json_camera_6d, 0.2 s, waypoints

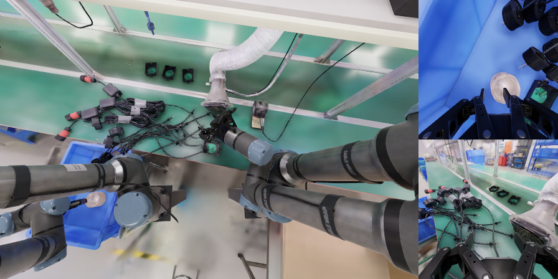R -15 -82 651, -58 -41 70, 73 -65 22, 88. L -695 340 762, -6 19 98, 94 -31 11, 44. Camera 769, 2 -31 -95
{"right": {"position": [-0.015, -0.082, 0.651], "rotation": [-0.364, -0.641, -0.676, 0.727, -0.649, 0.225], "gripper": 0.088}, "left": {"position": [-0.695, 0.340, 0.762], "rotation": [-0.327, -0.931, 0.163, 0.943, -0.312, 0.114], "gripper": 0.044}}

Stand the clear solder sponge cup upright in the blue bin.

{"right": {"position": [-0.015, -0.082, 0.651], "rotation": [-0.364, -0.641, -0.676, 0.727, -0.649, 0.224], "gripper": 0.088}, "left": {"position": [-0.694, 0.319, 0.696], "rotation": [-0.326, -0.931, 0.161, 0.943, -0.310, 0.120], "gripper": 0.071}}
